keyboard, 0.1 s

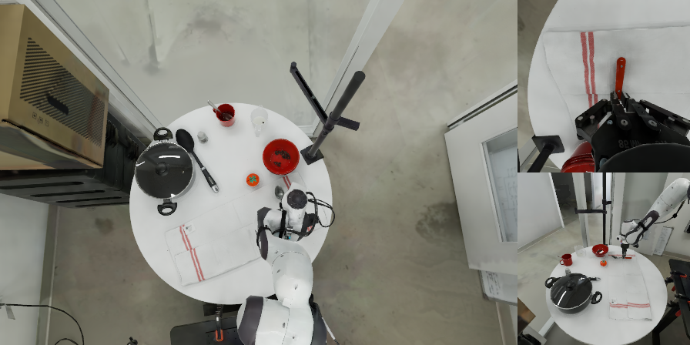R 120 1394 126, -1 100 -2, -93 -2 -38, 13. Camera 1424, 0 98 21, 100 0 0

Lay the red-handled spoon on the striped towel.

> x13
